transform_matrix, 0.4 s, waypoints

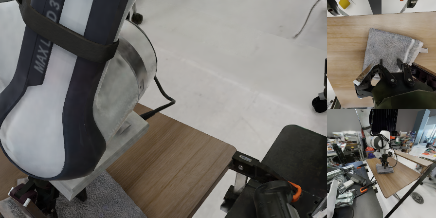R 540 70 31, -1 0 -100, 0 100 0, 53. Camera 189 321 570, 44 -62 -65, -82 -58 0
matrix: -1.000 -0.004 -0.006 0.540 -0.004 1.000 -0.002 0.070 0.006 -0.002 -1.000 0.031; gripper: 0.053

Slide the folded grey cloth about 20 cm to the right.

matrix: -1.000 -0.006 -0.002 0.541 -0.006 1.000 -0.003 -0.075 0.002 -0.003 -1.000 0.029
